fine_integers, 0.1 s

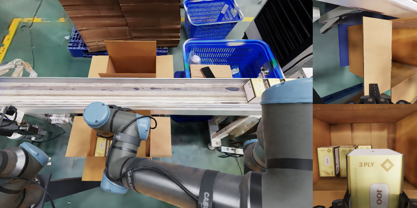R 243 79 79, 0 0 -100, 0 -100 0, 62. L 271 478 29, 0 -67 -74, 0 -74 67, 0. Camera 99 -99 802, 40 0 -92, 1 -100 0
24314,7909,7881,-31382,5,-10,6164,27115,47813,2852,24100,39,41,27

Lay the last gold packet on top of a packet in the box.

24008,7890,2238,-31405,-11,-3,4386,27125,47823,2860,24103,32,34,0
